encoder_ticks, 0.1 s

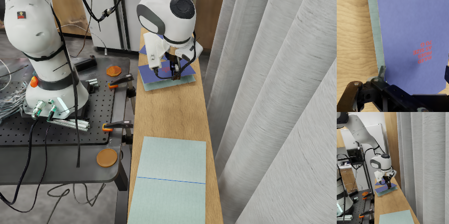R joints 17 10 -2 -152 53 155 -44, 377 130 72, -6 33 -94, -15 93 33, 85. Camera 340 -615 748, 2 62 -79, 100 -3 0
2242,2160,2027,319,2656,3814,1547,85

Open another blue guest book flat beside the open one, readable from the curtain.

2265,2072,2031,276,2606,3793,1631,85
